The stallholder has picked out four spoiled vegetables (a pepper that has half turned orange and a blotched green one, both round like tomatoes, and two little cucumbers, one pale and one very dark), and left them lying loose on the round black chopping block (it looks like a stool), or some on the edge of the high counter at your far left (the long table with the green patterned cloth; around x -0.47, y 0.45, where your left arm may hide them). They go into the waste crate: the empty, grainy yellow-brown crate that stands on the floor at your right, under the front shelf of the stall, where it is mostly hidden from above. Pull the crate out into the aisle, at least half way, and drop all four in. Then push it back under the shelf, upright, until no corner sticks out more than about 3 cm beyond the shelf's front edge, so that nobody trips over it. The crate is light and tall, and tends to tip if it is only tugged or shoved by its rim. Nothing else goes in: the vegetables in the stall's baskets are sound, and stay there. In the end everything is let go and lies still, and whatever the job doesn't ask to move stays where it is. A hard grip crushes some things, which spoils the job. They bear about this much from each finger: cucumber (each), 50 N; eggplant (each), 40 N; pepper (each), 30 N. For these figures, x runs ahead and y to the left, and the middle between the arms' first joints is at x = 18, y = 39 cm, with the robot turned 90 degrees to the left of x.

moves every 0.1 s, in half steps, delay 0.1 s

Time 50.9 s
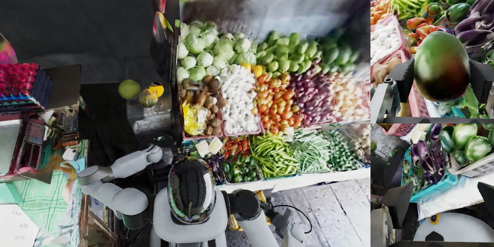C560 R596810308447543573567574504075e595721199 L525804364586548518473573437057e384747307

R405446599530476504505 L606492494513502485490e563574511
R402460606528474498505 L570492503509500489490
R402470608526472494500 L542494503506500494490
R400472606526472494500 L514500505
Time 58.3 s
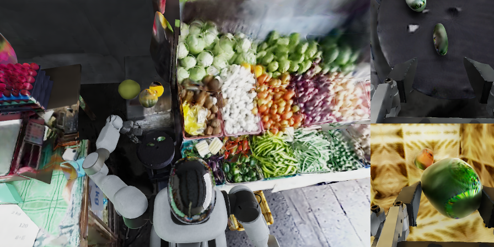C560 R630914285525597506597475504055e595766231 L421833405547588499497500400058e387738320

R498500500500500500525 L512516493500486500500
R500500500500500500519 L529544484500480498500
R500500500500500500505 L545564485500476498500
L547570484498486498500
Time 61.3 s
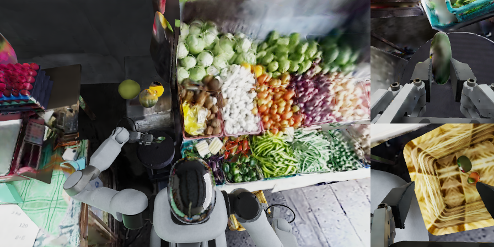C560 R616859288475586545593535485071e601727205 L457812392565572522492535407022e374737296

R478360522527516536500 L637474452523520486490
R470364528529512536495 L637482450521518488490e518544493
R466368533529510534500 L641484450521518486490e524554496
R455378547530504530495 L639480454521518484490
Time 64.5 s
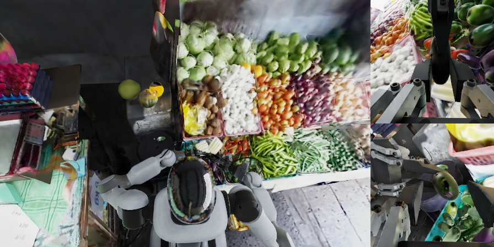C560 R541802363422521559558558557048e607759233 L542802364590539521478580443022e398767300

R498500500500500500460
R498500500500500500476
R500500500500500500478 L500500498500500500525
R500500500500500500478 L500500498500500500525
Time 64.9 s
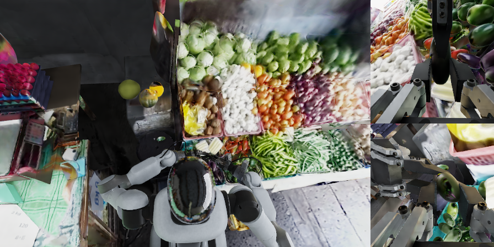C560 R540802364422521559558558557022e607759233 L542802364590539521478580443024e398767300

R511496491500500500478 L500500498500500500521
R525492482 L500500500500500502506
R555488458498502502490 L486494497
R580486436496506502490 L471488494
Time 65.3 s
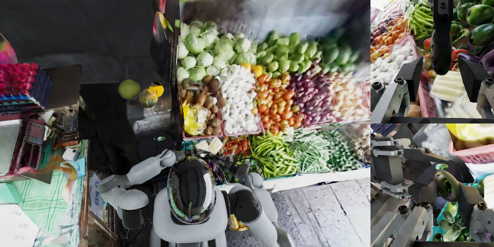C560 R545800359422520559558559557022e607754228 L541802363590539520478579443044e396766299

R596498415488514501490 L433478495498498500500
R601504402484520503490 L405472495494496502500
R600512394480524505490 L383494525485486509500
R602516394477526508490 L381514549475478512500
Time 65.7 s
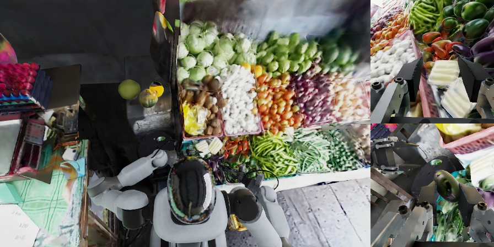C560 R564801341429524566562566542022e604740214 L524799363588543521479575437044e387759295

R602518392475526508490 L379536571471474516507e474476480
R602520392474526506490 L382546583469472516507e489490493
R600528394474526502490 L384550585467470516509
R600536394474524500490 L380552587467470518505
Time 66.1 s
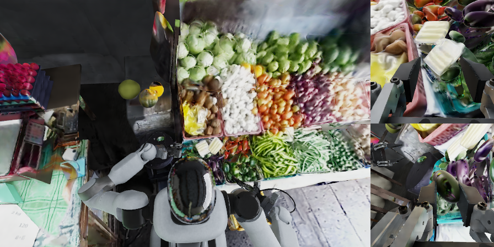C560 R584805319441534573564574518022e597725202 L501808377578558525485555418052e383754293

R597552401473520494490 L382548589467470516506
R595568405471518488490 L380550589467468516500
R584588416468512480490 L382550589467468518506
R577602424468506476490 L382548587467470516505e528508548
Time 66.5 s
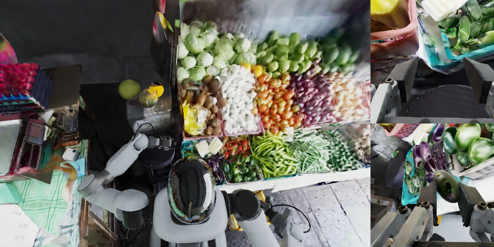C560 R603819300453553571571570494022e595718199 L477818394564573524498532405058e384752300

R562614443470498470490 L382548585465470517507e534510556
R551626454471494466490e513530513 L378552585465468517505
R538628469473488464490e513544519 L390544582469470514505
R532632476473486462490 L397544570471474514500
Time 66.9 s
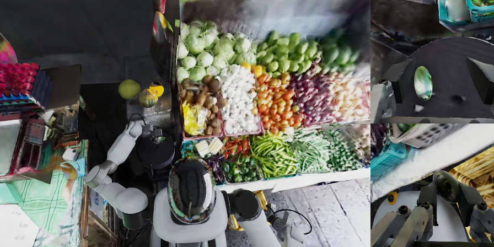C560 R615846289468578554587547484022e598723201 L456827410551584516515510402065e391752312

R527634484473484462490 L425534548481482511500
R523636484471484462490 L448522530486486507500
R521636490473484462490 L477512510492492503500
R520638495473484464490 L492504505
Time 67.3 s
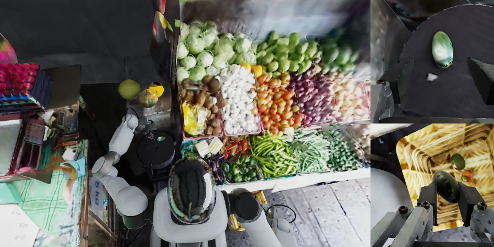C560 R622874285489594533598515488022e600736209 L445832417546588512524500403066e396750320

R520640497471486464490
R520640501471486462490
R514630503475486466490
R510620503476488472490
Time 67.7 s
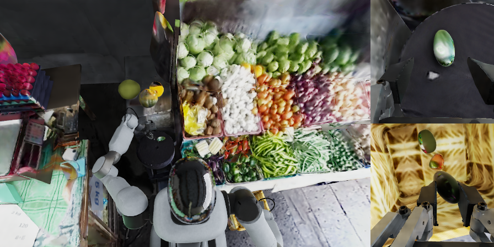C560 R628901285514598514599486499022e599754221 L445832417546588512524500403066e396750321

R508584499482492479490
R504554500489494487490
R502526494494498494490 Le494490502
R500508498 Le494490502
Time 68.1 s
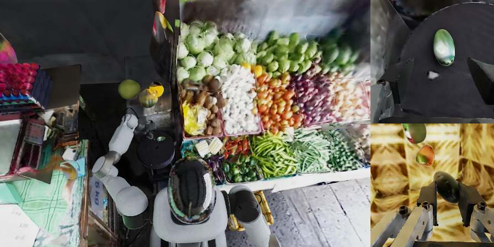C560 R629914285524597506597475505022e596765231 L446832417546588512525500403066e396750321

L494498500
hold
hold
hold
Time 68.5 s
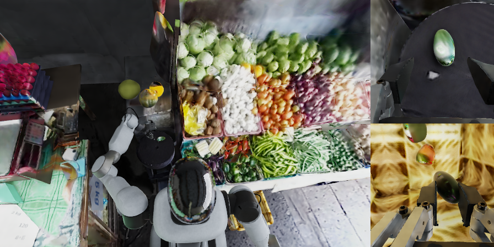C560 R629914285524597506597475505022e596766231 L445832417545588512525500403066e396749321

hold
hold
hold
hold
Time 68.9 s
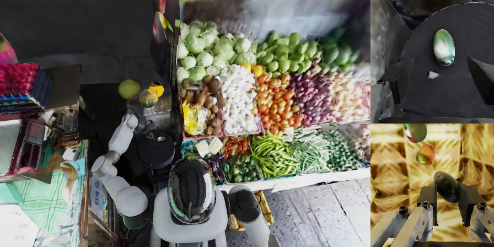C560 R629914285525597506597475505022e596766231 L445832417545588512525500403066e395750320

R500500498500500500525 L502510494500494500500
R500500498500500500525 L503518490500488500500
R500500500500500500521 L517548481500480500500
R500500500500500500507 L529566484502474498500
L535570487500486498500
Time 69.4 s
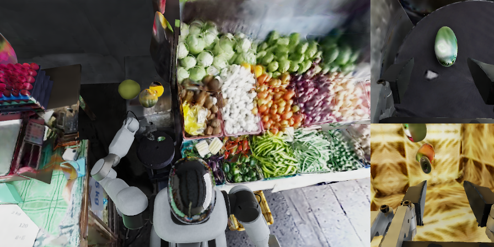C560 R629914284525597506597475505045e596766231 L447840415543588519539502408066e396753317

L536560499
L527544510
L514542503
L506526500498500500482
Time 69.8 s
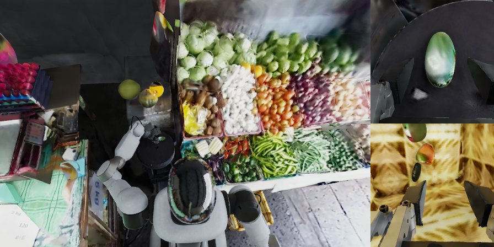C560 R629914284525597506597475505045e596766231 L452849416543588520540502408066e400758317

Re512494503 L502512496498500500481
Re514494503 L500506496498500500460
L502504498500500500460
L502502498500500500460
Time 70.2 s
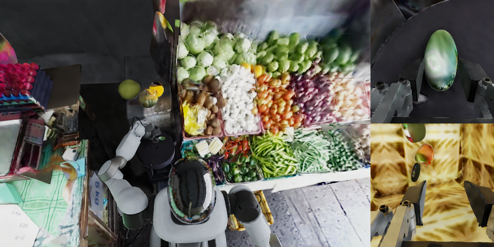C560 R630914285525597506597475505045e597765232 L452851416543588520540501408033e401758318

L504502498500500500468
L502502498500500500468
L502502498500500500468
hold
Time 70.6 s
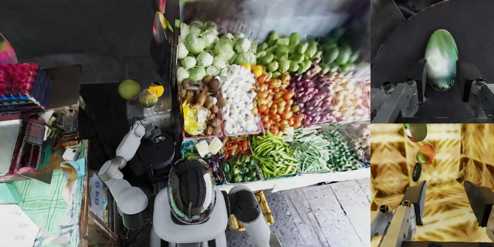C560 R629914284524597506597475505045e598765232 L453851416543588520540501408033e401759317

hold
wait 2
R496484500504502506500 L502486496502502500490
R494470500507504510500 L504472496504506498490
R492432499513508519500 L508434493514512495490
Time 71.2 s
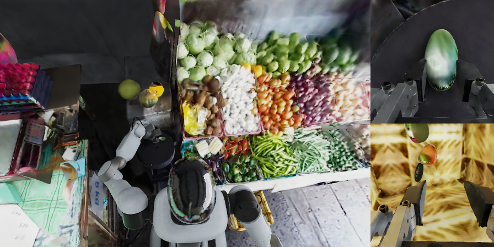C560 R628911284521597507598479503045e599760228 L453849415544588519538501407033e398758315

R484402503522510526500 L510402493521516492490
R484372503526512532500 L529376482527524490490
R476360506529514538500 L548368472531530488490
R481354513529514538500 L571378461533532488490
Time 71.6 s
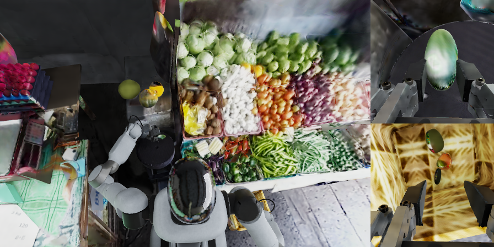C560 R622888284498597524600504492045e603744215 L457828411553581526524516404033e389754307

R481356513529514536500 L585392452535532487490
R481356517529514536505 L608418438533534488490e486512453
R477358518529516538505 L616438435531532488490e499522458
R478360522529516536505 L625460433529528488490
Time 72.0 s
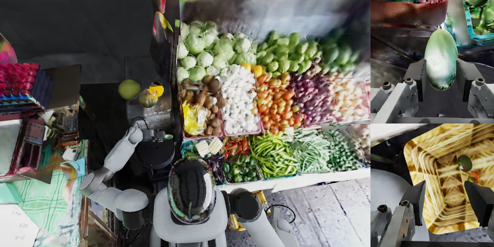C560 R616859288474585545592536485049e603726205 L477811399566569531505537407033e385754298

R478362522529516536500 L624472435529526488490
R472364530529512536500 L627480428527528488490
R467368537529510534500 L627484428525528490490
R454378550528504530500 L625480431525526490490
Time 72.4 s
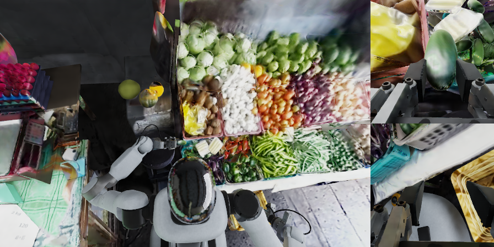C560 R609831294459564565577562487051e598717200 L501808386576558530491555417033e388760294

R442386558530498528500 L625480431527526488490e539546489
R429400575532492522505 L625482429527526488490e547550490
R422414582529488516505 L623482431525526488490
R411430597531482508505 L608484440523524490490
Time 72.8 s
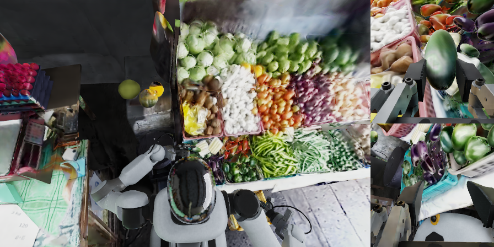C560 R596810308447542574566575504054e597718200 L527804372585546525482571433033e396768293

R405444601530478504500 L596488447520520493490
R402458606528474498500 L565492463514514495490
R402470606526472494500 L542492475508510495490
R400472608526472494500 L518498493e514510497
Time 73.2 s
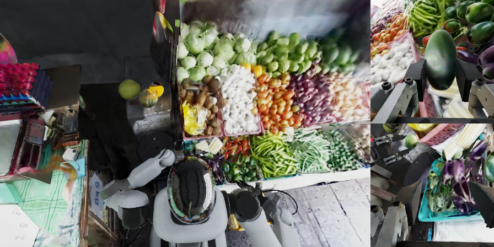C560 R577803328435530570564571530056e601729206 L541803364589540520478579443033e402773294

R400472608526472494500 L506498500e510508495
R409474597526474494505 L498500506
R418476586524476494505 L498498506
R442486560514484495500 L498498504
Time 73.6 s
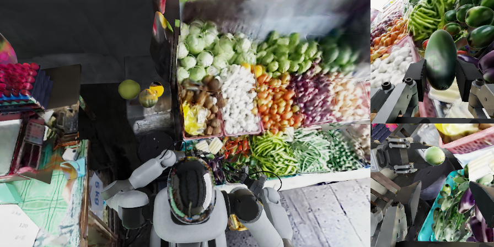C560 R559798348424522562560560552060e608742218 L542803363590540520478579443033e403774294

R465490539508490497500 L498498504
R483496517504494500500 L498498504
R494498506
hold
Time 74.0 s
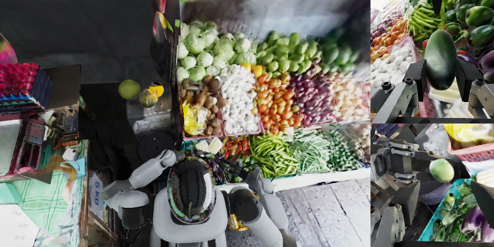C560 R554797353422521559558558557061e611748225 L542803363590539520478579443033e403774294

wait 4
R490502505
R483504511
R464510525
R449514536
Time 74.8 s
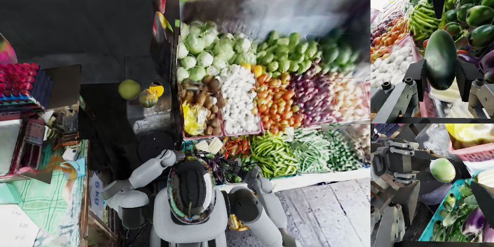C560 R551798355422521559558557557061e611751227 L542802363590539520478579443033e403774294

R443512538
R445512538
R460508527
R473506518
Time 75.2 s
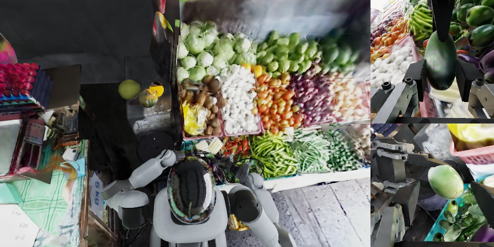C560 R540801362421520558558557558061e609757232 L542802363590539520478579443033e403774294

R489504509500502500460
R496502504500502500460
R500502500500500500460
R500502500500500500467
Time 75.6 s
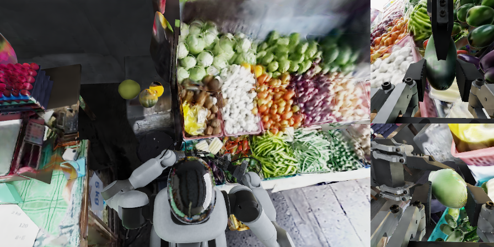C560 R539801363422520559558557558032e608759233 L542803363590539520478579443033e403774294

R500502500500500500468 L500500500500500500525
R500502500500500500468 L500500500500500500525
R512498493 L500500500500500500521
R523492484 L500500500500500500507
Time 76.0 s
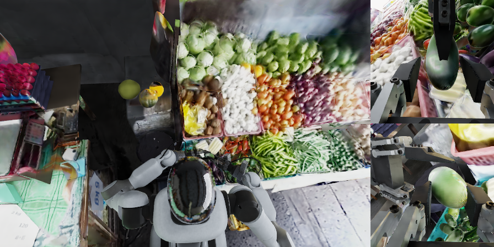C560 R539801363422520559558558558033e608757232 L542802364590539520478579443055e403773294

R551490462500502496490 L486494497
R570486445 L473488494
R589494425503504488490 L441472484
R600502412507508481490 L418462474
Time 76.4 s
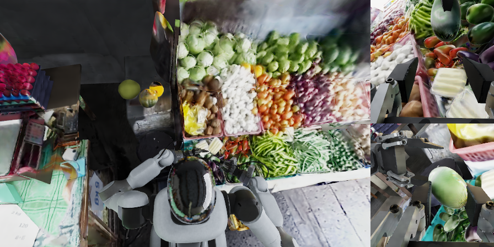C560 R552799352423522560561554558033e609748223 L535800363590539520478579443056e397769291

R599510402506510477490 L406456475
R597516401506510473490 L410452473
R595516401506510473490 L434466479e455458457
R597516403506510473490 L461478487e476478470
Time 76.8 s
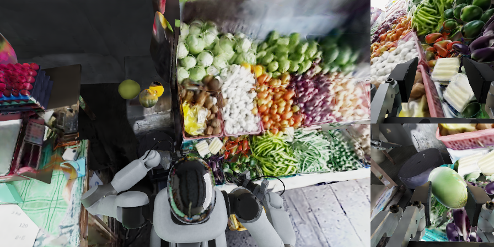C560 R571802332432531566573539556033e603732209 L517791359590540521478580444056e385760284

R599522402506510473490 L485492489
R599526400506508471490e449460458 L496498496
R597542403504502468490 L504502494
R596552409501498464490 L502502494
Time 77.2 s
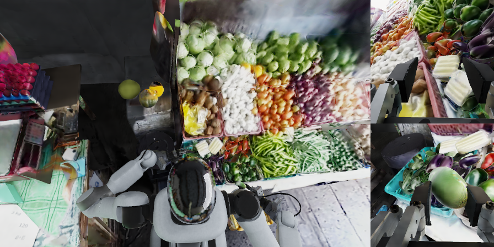C560 R590808312442541570581520556033e595723200 L515790358590539520478580444056e382758281

R590570417499490460490 L502502494
R582582420499482456490 L502502496
R574596436495474454490
R566604449493470454490
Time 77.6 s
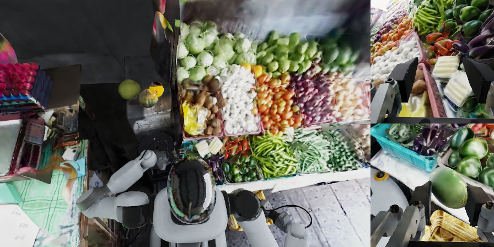C560 R606825295448560561574496567032e594725200 L515790358590539520478579443056e382758281

R550604468493466456490e506554522
R538608473489466459490e500558522
R531604488491466459490
R525606488489464459490
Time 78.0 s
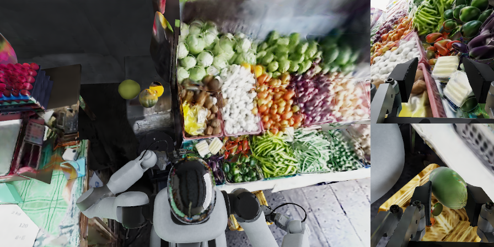C560 R615848288458580542550482585032e596734205 L515790358590539520478579443056e382758281

R521606492489464461490
R521606492489464461490e522532530
R520608495489462461490e531524534
R515610491487460461490
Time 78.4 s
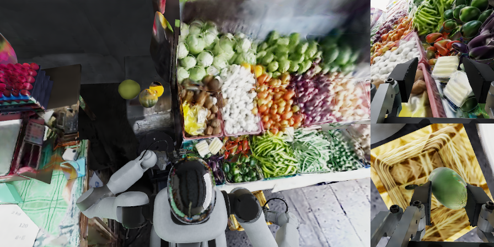C560 R622871285476594524517479596032e598743211 L515790358590539520478579443056e382758281

R514610497487462461490
R514612499487464461490e516548547
R512612505487464461490e516552555
R512614499485462461490
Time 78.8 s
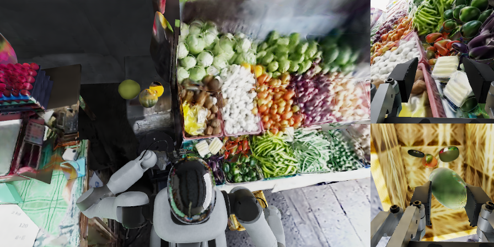C560 R627894284502599511485489598032e600752220 L515790358590539520478579443056e382758281

R508604501488466467490
R508592501488470471490
R504564498490480479490
R498542498495488488490
